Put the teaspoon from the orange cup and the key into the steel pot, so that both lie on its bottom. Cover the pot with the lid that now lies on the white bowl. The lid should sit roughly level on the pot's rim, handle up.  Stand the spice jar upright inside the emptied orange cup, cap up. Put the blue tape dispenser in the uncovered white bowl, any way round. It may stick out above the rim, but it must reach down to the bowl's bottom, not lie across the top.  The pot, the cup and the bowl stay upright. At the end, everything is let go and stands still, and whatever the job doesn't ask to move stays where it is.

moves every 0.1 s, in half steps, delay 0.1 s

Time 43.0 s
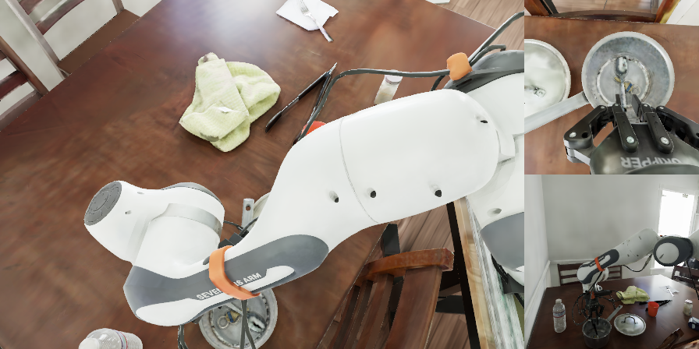C563 R477689279538590478447502415027e560574295

R503492497
R503490500
R502492501
R502494501
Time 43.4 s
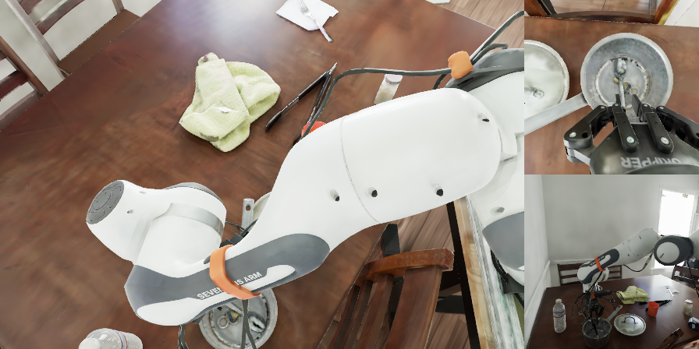C563 R477688278537590477447501415027e560574295

hold
hold
hold
hold
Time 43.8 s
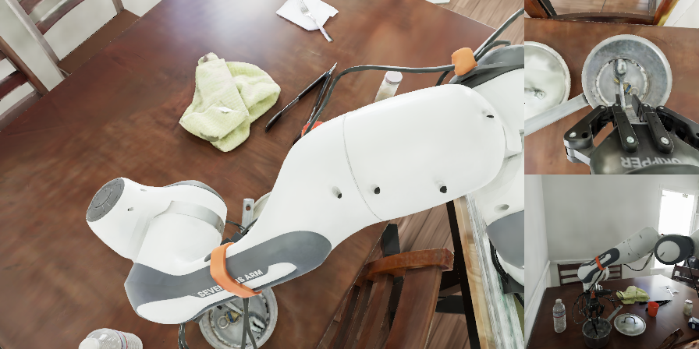C563 R477688278537590477447500415027e560572295

R498472499
R497440500
R500408503500492503519
R506384505500484506519
R524390521501470508517
R542406537504460511507
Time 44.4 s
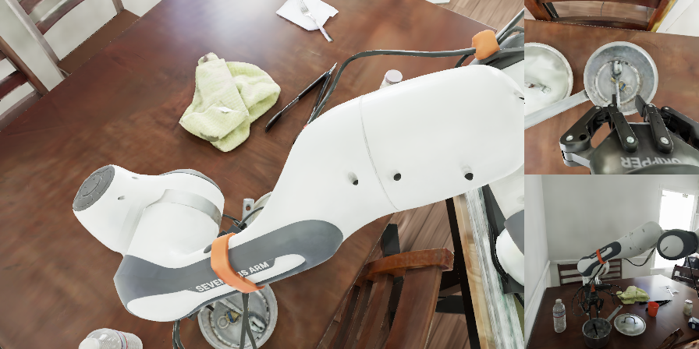C563 R475677278534591477450497414043e563567295

R562442556505452512500
R572472570505450515500
R574496577506450518500
R573506581507450519500
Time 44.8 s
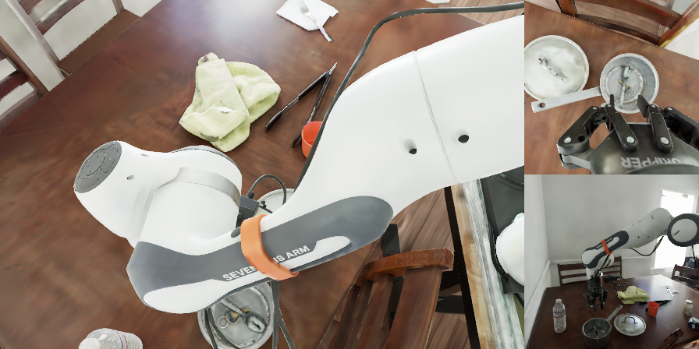C563 R481667284532593483470493405046e570555296

R573506581506448521500
R571502577506448521500
R570498576505448522500
R567494576505448522500
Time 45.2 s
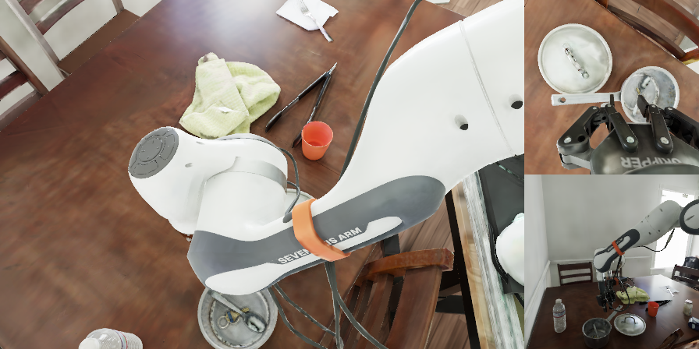C563 R490670295525596491495492400046e578546298

R565494575505448522500
R564492576505448522500
R561492573505448522500
R558492574505448522500
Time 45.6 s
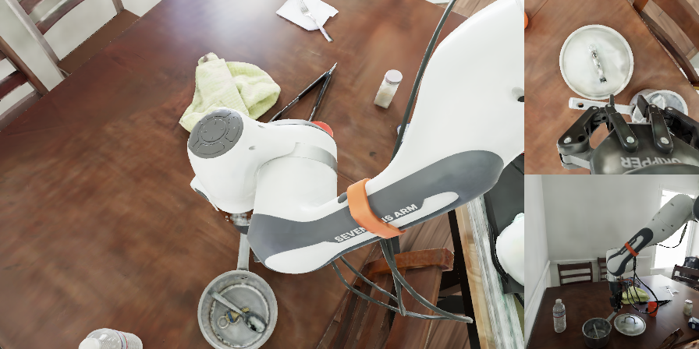C563 R501671306516599496524492403046e588537301

R539490552504462517500
R533494547504464517500
R523498541504466517500
R519500540504466517500
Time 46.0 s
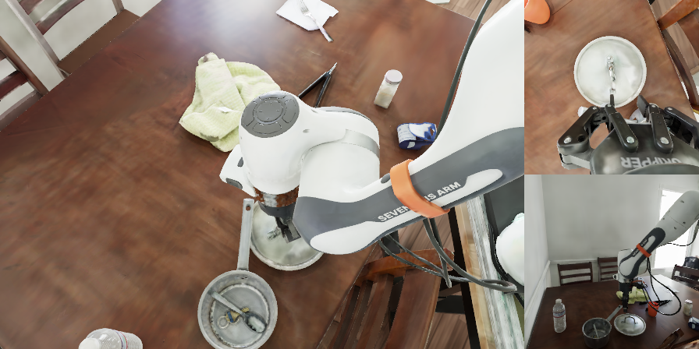C563 R508672314508600498541495409046e595533303

R511498533504476511500
R502502525503482508500
R493504518505486507500
R488508514505488507500
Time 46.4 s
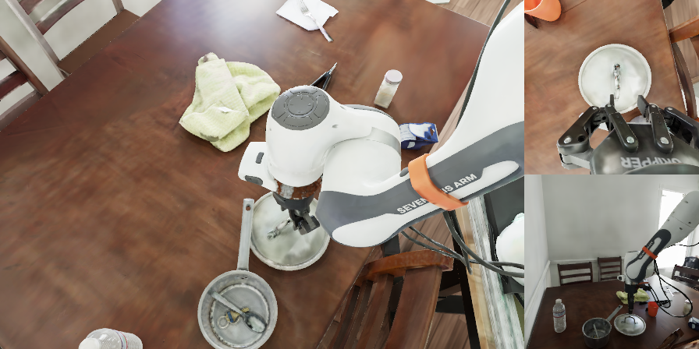C563 R512674317505600499550497413046e598532304

R487510512503490505500
R485510514503490505500
R481512516503490505500
R480512517503492505500
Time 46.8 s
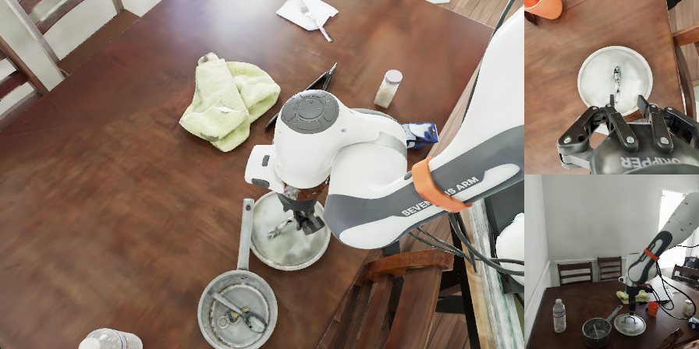C563 R514676318503600499553498415046e598532304

R480512514503492505500
R477508512502494504500
R475504510
R472502508
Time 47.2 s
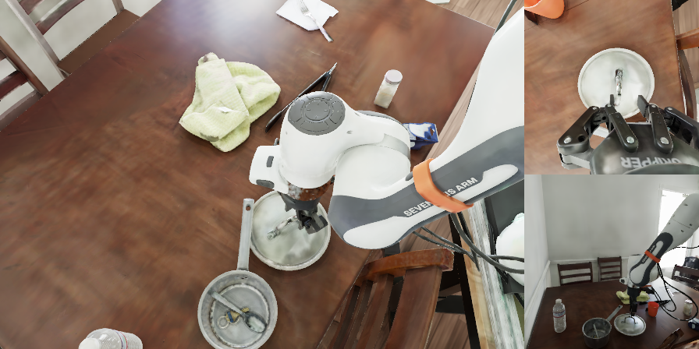C563 R515678318502600499555499416046e597532304

R472500508
R472500508
R475500508
R478500507
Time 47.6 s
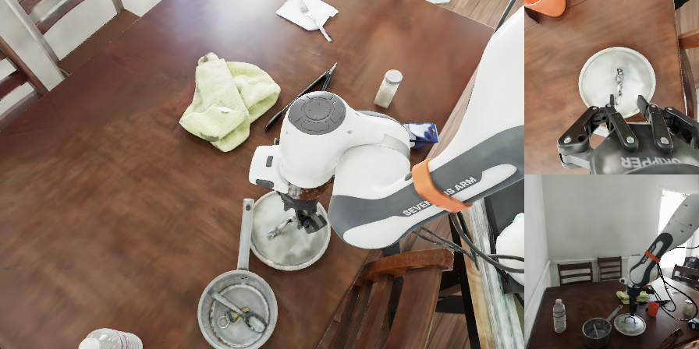C563 R514678319501600500556499417046e597532304

R482502506
R489502504
hold
hold
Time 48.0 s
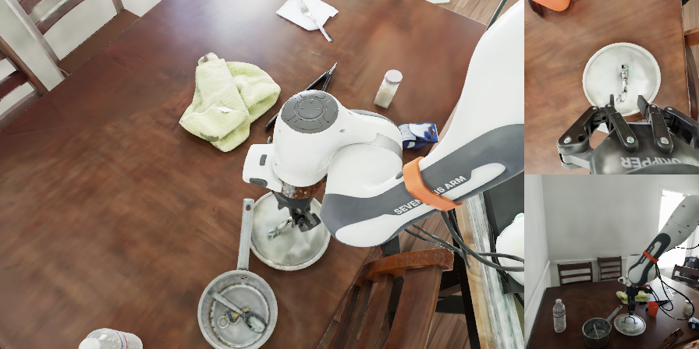C563 R511678319500600500556500417046e595533305

R506498500
R506498500
R506496500
R506496500
R506496500
R506496500
R507496498
R505496497
R504496498
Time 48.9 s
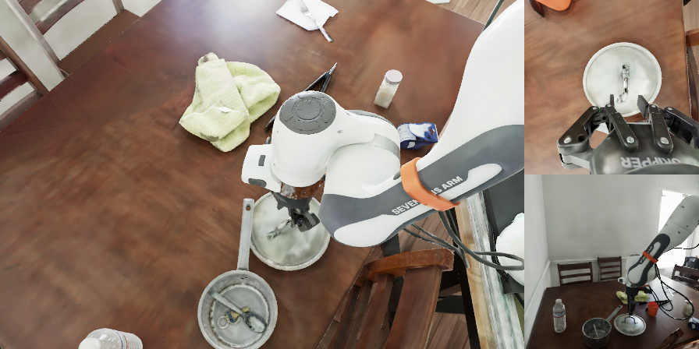C563 R511678320500600500556500417046e595533305

R504496498
R504496498
R503496500
hold
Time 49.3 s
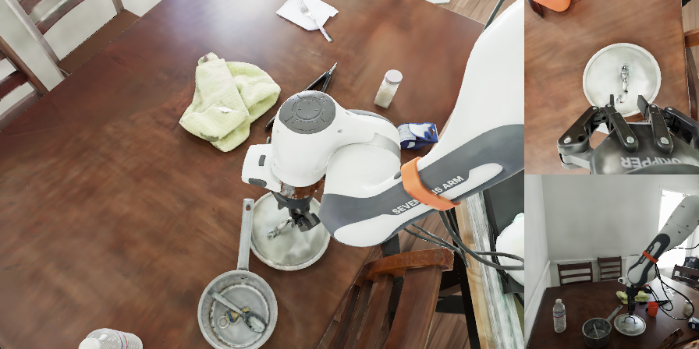C563 R511678320501600500556500417046e595533305

hold
hold
hold
hold
hold
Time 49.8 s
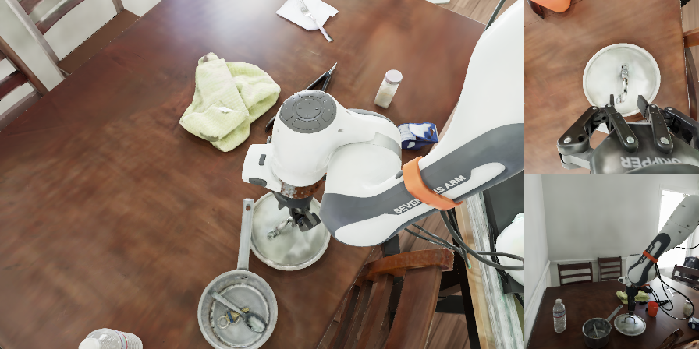C563 R511678320501600500556500417046e596533305

hold
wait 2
R497516500502508501500
R496526499500514500500
R494534498502516501500
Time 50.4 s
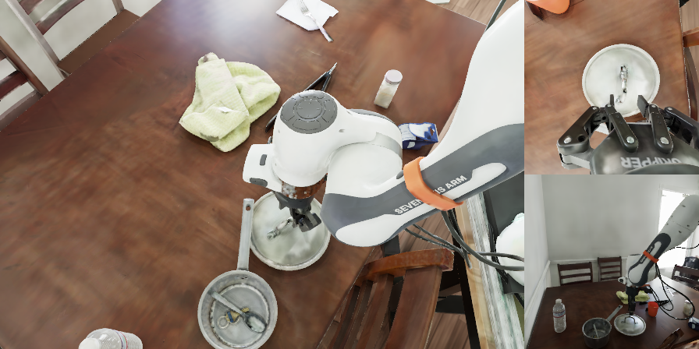C563 R512678319501600500555499416046e595533305

R491540498502512501500
R489542498502506501500
R487540500
R486538498
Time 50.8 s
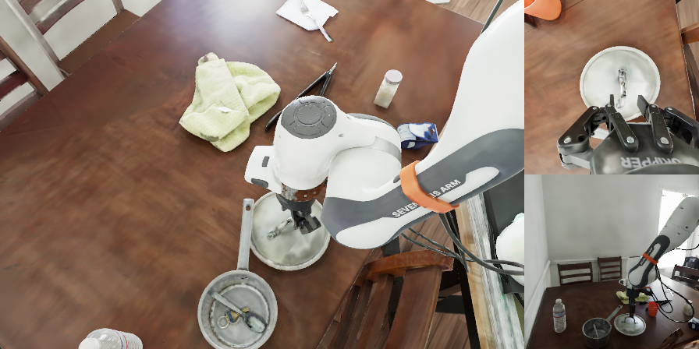C563 R513681319502600500550499413046e594534305

R484536500
R484536497
R484530497
R484526497
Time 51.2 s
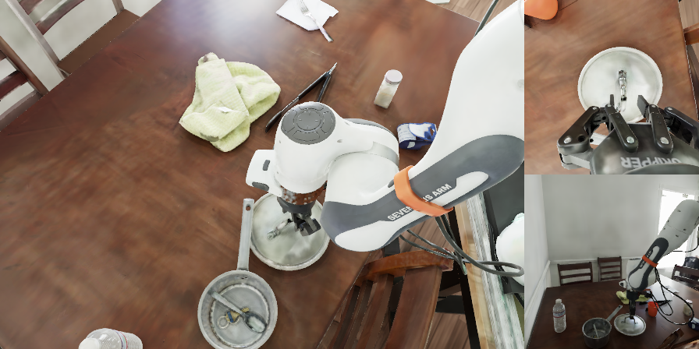C563 R513684320502600500549499413046e592535305

R483520498
R483516498
R481514497
R481514497502500504460
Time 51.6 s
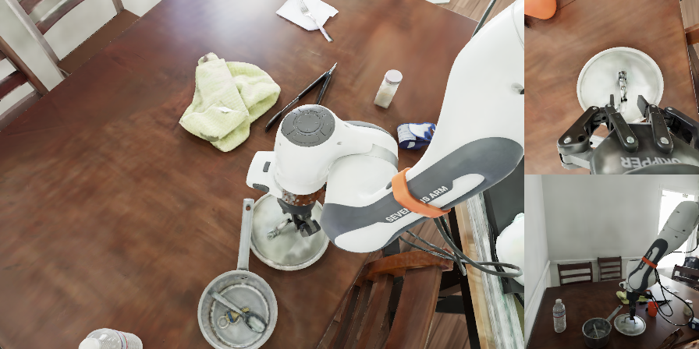C563 R513685319502600500549499413046e591536305

R484514497500500503460
R487512500500500503460
R490508502500502500467
R493502505500502500477
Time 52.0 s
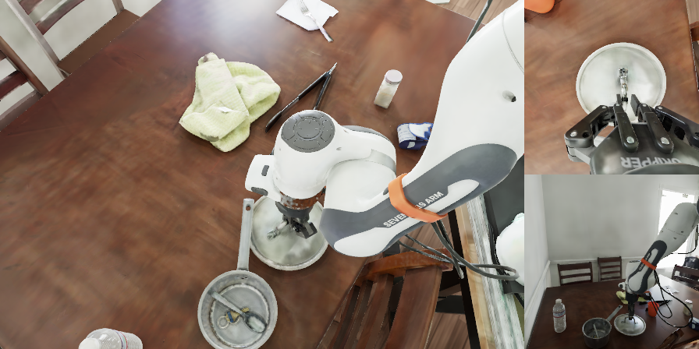C563 R511687319501600501550500413014e590536305

R497500503500502500487
R500500503500500500488
R502498501500500500488
R502498501500500500488
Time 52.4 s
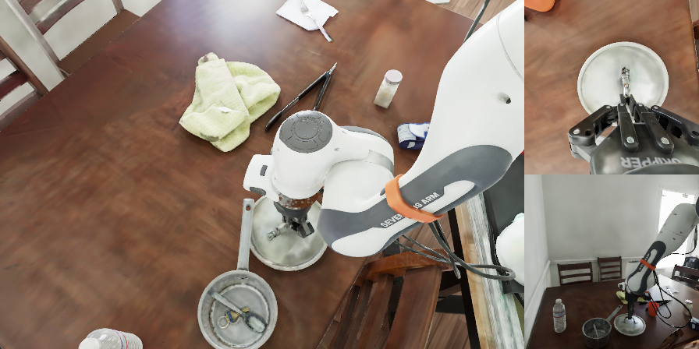C563 R511687319501600501549500413012e589537305

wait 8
R504490498
R507480498
R524472500
R540464500
R565450501
R588440499
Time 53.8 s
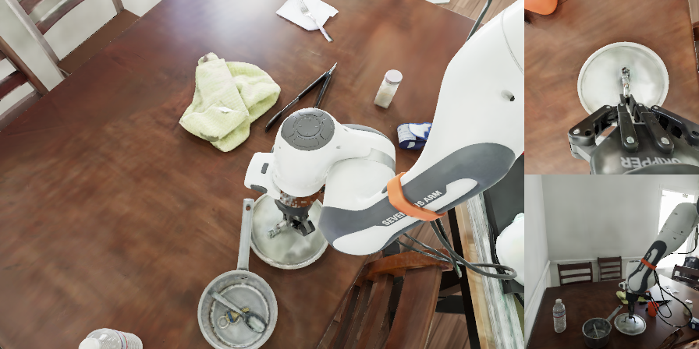C563 R513686320500600501549501413012e592535305

R581402498
R566366496
R535344487497492500490
R513336479499490502490
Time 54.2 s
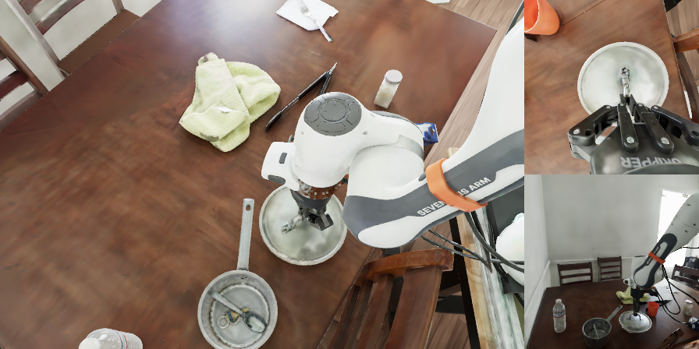C563 R519676320501600501548500412012e601530304

R491374461500490500490
R476416442501490498490
R461458429501490498490
R452486424503494497490
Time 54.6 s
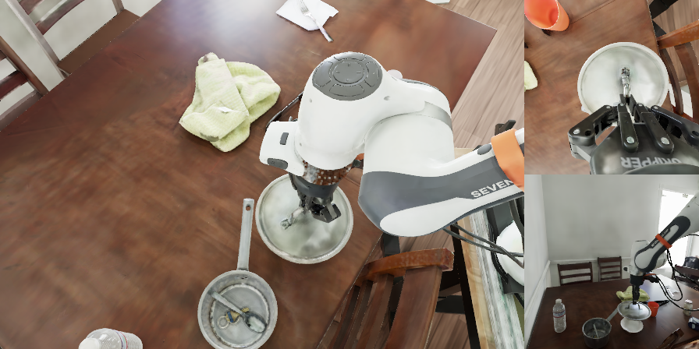C563 R517658315499600499551500414012e614525301

R446500425503496497490
R442504426504496495490
R438504431504496495490
R437502432504496495490
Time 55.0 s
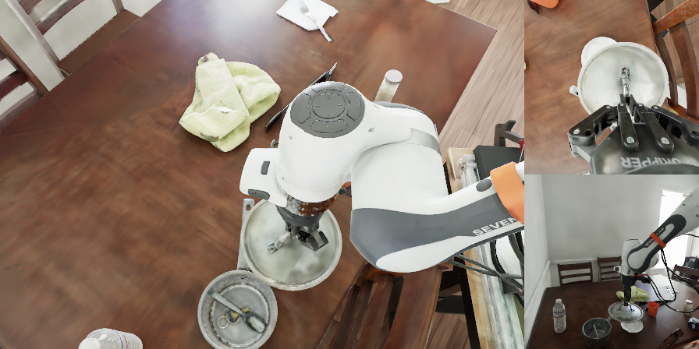C563 R510658302499600499554500416012e610526300

R435502434504496495490
R434502435504494495490
R434502435504494495490
R433502434505494497490
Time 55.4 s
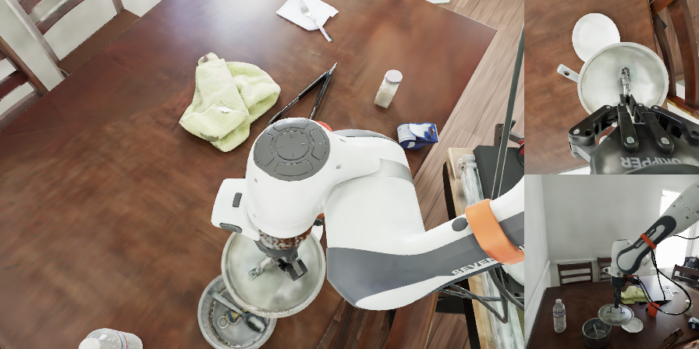C563 R501658291499600498556499417012e602529298

R437502438505496497490
R443500446505496497490
R451500455505498497490
R467498474505498497490
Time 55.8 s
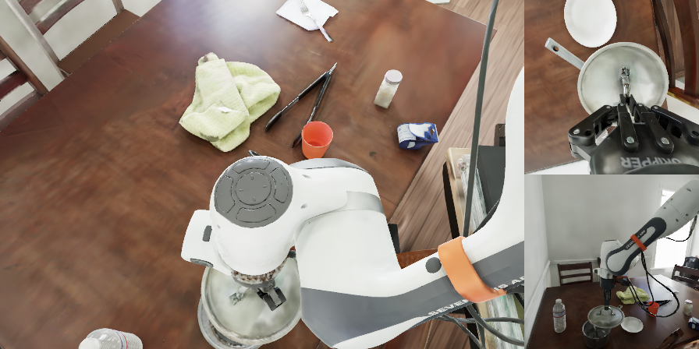C563 R493659281499600498558499418012e596533296

R473498482505498497490
R478498486505498497490
R479496487505498497490
R480496486505500497490
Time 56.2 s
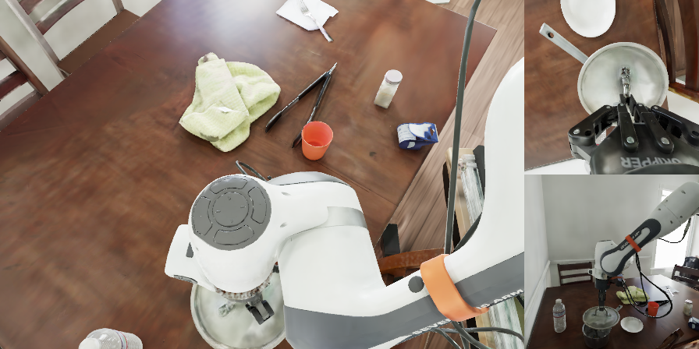C563 R489659277499600498558499419012e592535295

R483496486505500497490
R485498487505500497490
R486498488505498497490
R485498490505498497490
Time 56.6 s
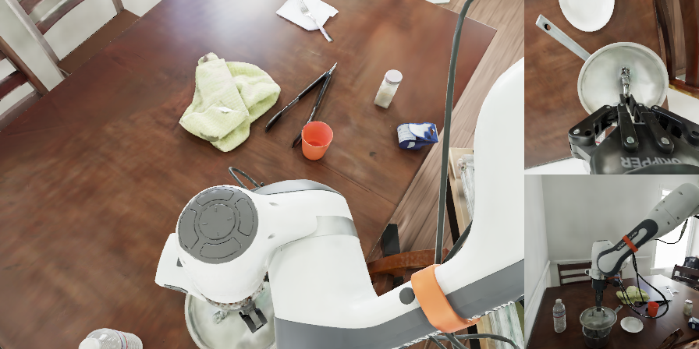C563 R486659274500600498558499419012e590536294

R488496495
R493496499
R497496503
R499496504
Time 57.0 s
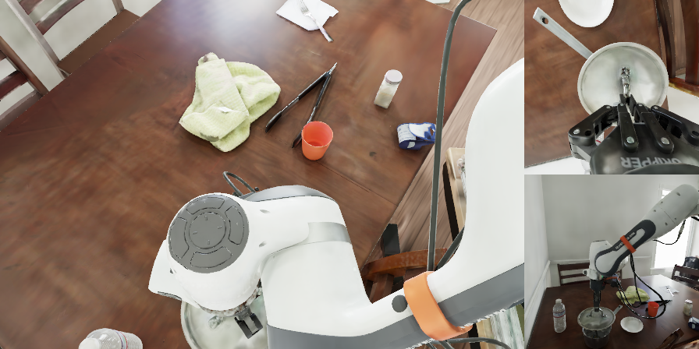C563 R485660273500600498559498419012e589537293

R499494504
R499494504
R499494504
R500498503
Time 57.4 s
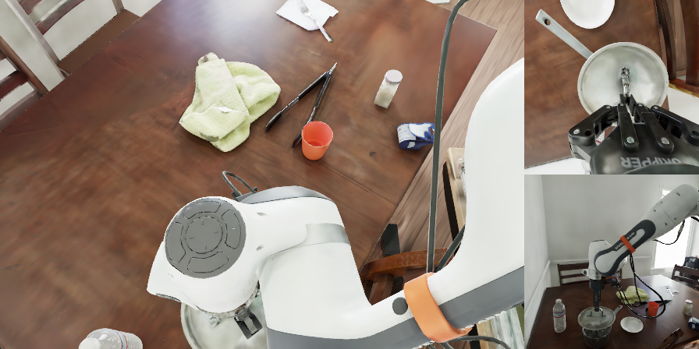C563 R485659273501600500559499419012e589537293

hold
hold
hold
hold
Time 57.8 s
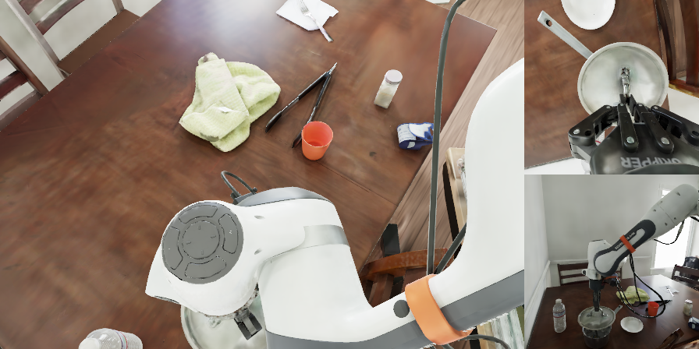C563 R485659273501600501559500419012e588537293

hold
hold
hold
hold
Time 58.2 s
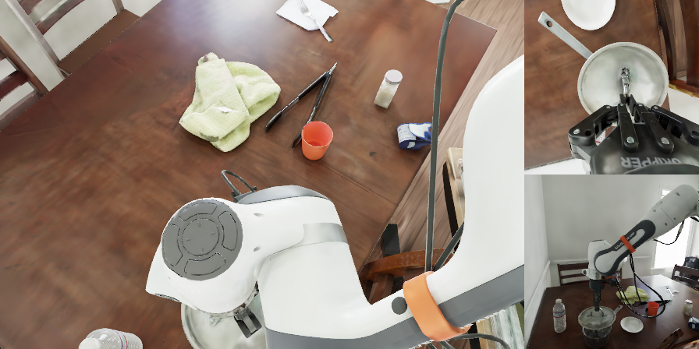C563 R485659273501600501559500419012e588538294

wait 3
R497518500
R494538500
R494554500
R492562501
R489560501
R489544501
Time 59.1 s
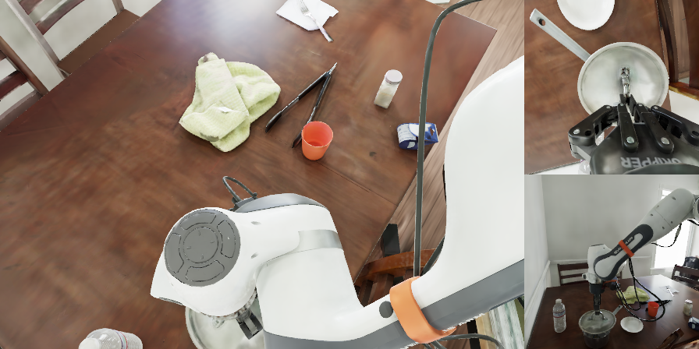C563 R486665273503600501559499419012e586539294

R489534501
R489526501500500506490
R489524501500500506490
R490524502500502506490
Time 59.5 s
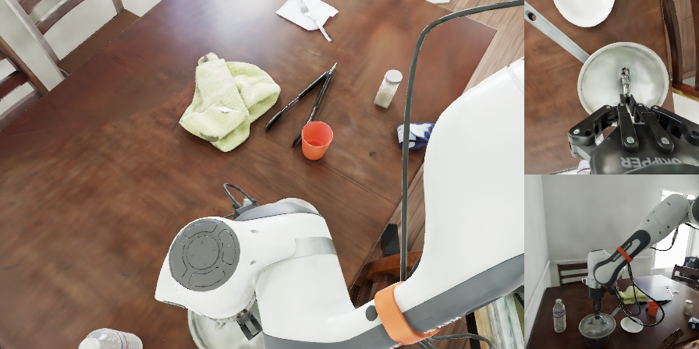C563 R486671273503600501559499420012e583542293

R490520502
R493520502
R495520503
R497518503
